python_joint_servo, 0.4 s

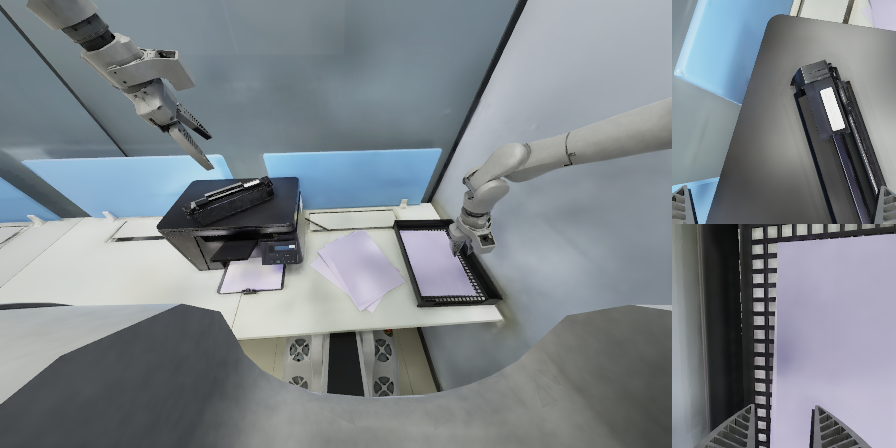R joints 44 -55 -153 -98 -42 37 44, 296 -448 86, 6 -31 -95, -2 95 -31, 34. L joints -78 77 136 -104 -25 41 -74, 399 387 431, 31 -15 -94, -91 -34 -25, 119. Base. Head 0 47. Camera -114 25 678, 68 0 -73, 0 -100 0
right.servo_j([0.774, -0.965, -2.679, -1.714, -0.736, 0.639, 0.765])
right.gripper.move(0.034)
left.servo_j([-1.357, 1.340, 2.368, -1.821, -0.438, 0.718, -1.289])
left.gripper.move(0.119)
base.move(0.000, 0.000, 0.000)
head.move(0.001, 0.821)

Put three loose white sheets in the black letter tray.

right.servo_j([0.918, -0.985, -2.684, -1.807, -0.611, 0.701, 0.889])
right.gripper.move(0.036)
head.move(0.000, 0.818)
